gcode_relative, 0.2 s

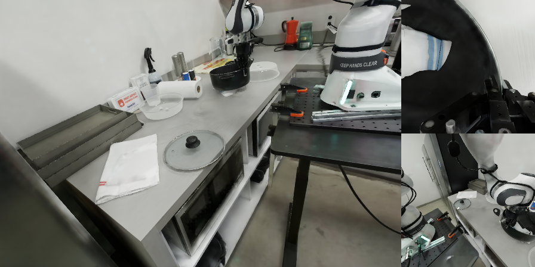R 436 -354 109, -3 4 -100, -90 44 5, 4. Camera 113 729 472, 46 -71 -54, -88 -43 -18

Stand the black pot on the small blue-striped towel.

G91 G1 X0.0 Y-0.3 Z-1.3 A-0.2 B-0.1 C0.1 S0.4
